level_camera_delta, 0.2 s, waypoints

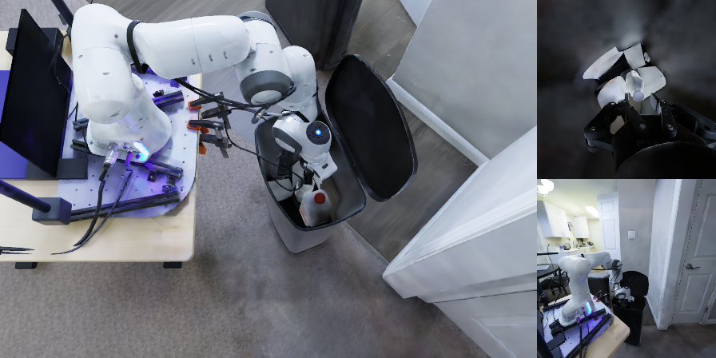R 131 1549 497, -1 100 -3, 14 3 99, 51. Camera 1206, 0 96 30, 100 0 0

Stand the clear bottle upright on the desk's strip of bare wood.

R502515499500502501499
